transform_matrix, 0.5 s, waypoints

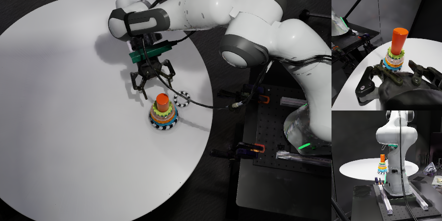R 512 -39 108, -44 74 -52, 86 51 1, 88. Camera 413 429 1489, 5 -29 -96, -99 -15 0
matrix: -0.273 0.858 -0.435 0.512 0.442 0.513 0.735 -0.039 0.854 0.008 -0.520 0.108; gripper: 0.088

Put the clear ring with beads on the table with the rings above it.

matrix: -0.247 0.870 -0.428 0.489 0.432 0.494 0.755 0.010 0.868 0.001 -0.497 0.084
